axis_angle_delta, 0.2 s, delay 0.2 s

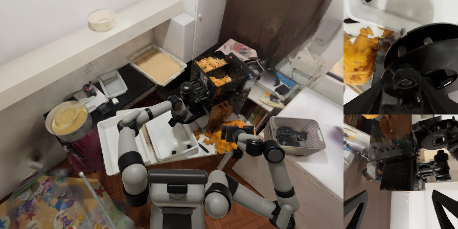R 279 -258 561, 77 -3 -63, 2 100 -2, 89. L 498 -50 309, 29 -24 -93, 75 66 6, 47. Camera -146 0 1324, 54 4 -84, 3 -100 -2

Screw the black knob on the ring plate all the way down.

left position: -0.2 0.8 -0.6; rotation: -0.26 0.25 0.93 44.6; gripper: 4.8
